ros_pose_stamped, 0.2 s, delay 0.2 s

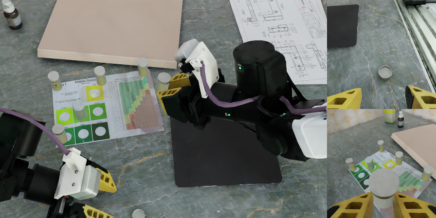R 302 -8 136, 42 83 -36, 87 -48 -10, 19. L 137 89 48, -8 -89 -45, -100 9 0, 44. Camera -112 2 711, 55 -1 -83, 0 -100 1
right_pose: {position: {x: 0.3020, y: -0.0084, z: 0.1358}, orientation: {x: -0.725, y: -0.393, z: -0.464, w: 0.322}}
right_gripper: {position: 0.0192}
left_pose: {position: {x: 0.1374, y: 0.0888, z: 0.0482}, orientation: {x: 0.574, y: -0.629, z: 0.354, w: 0.387}}
left_gripper: {position: 0.0437}

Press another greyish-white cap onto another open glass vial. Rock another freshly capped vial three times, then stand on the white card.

right_pose: {position: {x: 0.3010, y: 0.0117, z: 0.1292}, orientation: {x: -0.720, y: -0.418, z: -0.453, w: 0.319}}
right_gripper: {position: 0.0000}
left_pose: {position: {x: 0.1375, y: 0.0888, z: 0.0483}, orientation: {x: 0.574, y: -0.629, z: 0.354, w: 0.387}}
left_gripper: {position: 0.0432}
